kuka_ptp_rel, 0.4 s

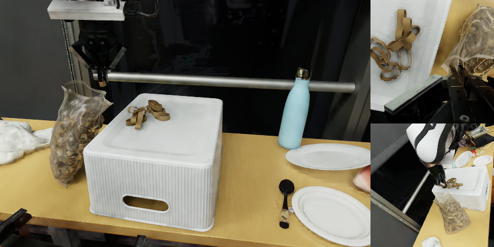R joints 1 17 8 -111 -1 131 -12, 612 99 260, 2 3 -100, -37 93 2, 8. Camera 88 -268 443, 86 25 -45, 29 -96 1

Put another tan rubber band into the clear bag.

PTP_REL {A1 1.35, A2 5.03, A3 2.78, A4 5.40, A5 -2.11, A6 -0.91, A7 -11.40}
GRIP(0.0)
